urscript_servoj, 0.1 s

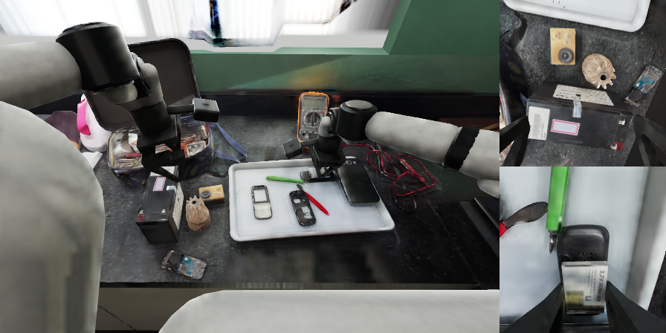R joints -47 38 -58 -99 -26 42 -77, 528 -139 26, 1 -1 -100, 100 8 1, 33. L joints -48 78 -41 -140 13 61 -69, 413 201 177, 1 -17 -99, -97 -25 4, 89. Torso joints 688. Base. Camera 66 59 523, 69 -1 -72, 0 -100 1
servoj([-0.8189, 0.6649, -1.0049, -1.7271, -0.4474, 0.7306, -1.3421]) # right
rq_move(162) # right
servoj([-0.8388, 1.3604, -0.7142, -2.4439, 0.2322, 1.0637, -1.2098]) # left
rq_move(3) # left
set_torso([0.688])
set_base([0.000, 0.000, 0.0000])

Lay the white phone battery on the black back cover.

servoj([-0.8188, 0.6618, -1.0053, -1.7241, -0.4503, 0.7322, -1.3421]) # right
rq_move(123) # right
rq_move(1) # left
set_base([0.000, 0.000, 0.0003])
